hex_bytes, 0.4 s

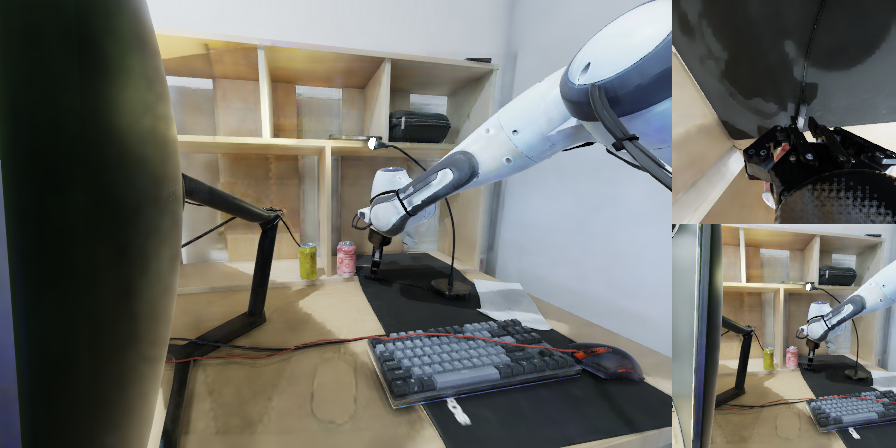R 133 276 751, -5 93 36, -23 34 -91, 28. Camera 338, 0 16 99, 100 0 0

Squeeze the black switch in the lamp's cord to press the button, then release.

80580D8FD800800800ADC
